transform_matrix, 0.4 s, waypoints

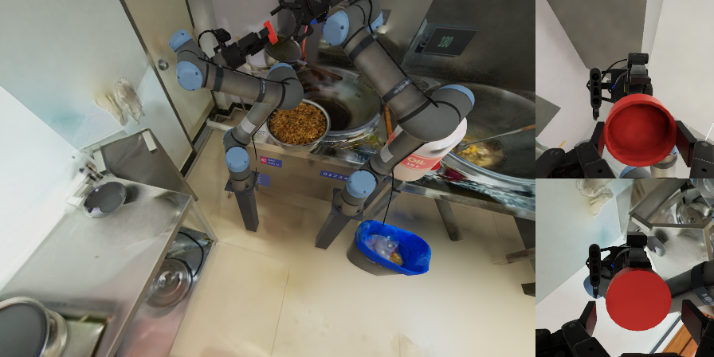R 199 149 686, -35 82 -45, -42 -56 -71, 82. L 190 173 671, 34 -83 45, -82 -3 57, 67. Camera -591 -35 1016, 52 16 -84, 25 -97 -2
right matrix: 0.839 -0.422 -0.345 0.199 0.056 -0.563 0.824 0.149 -0.542 -0.711 -0.448 0.686; gripper: 0.082
left matrix: 0.461 -0.819 0.341 0.190 0.563 -0.027 -0.826 0.173 0.686 0.573 0.448 0.671; gripper: 0.067

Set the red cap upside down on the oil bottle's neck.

right matrix: 0.839 -0.421 -0.346 0.192 0.058 -0.563 0.824 0.167 -0.542 -0.711 -0.448 0.675; gripper: 0.074
left matrix: 0.462 -0.818 0.342 0.190 0.563 -0.028 -0.826 0.174 0.686 0.574 0.448 0.671; gripper: 0.028
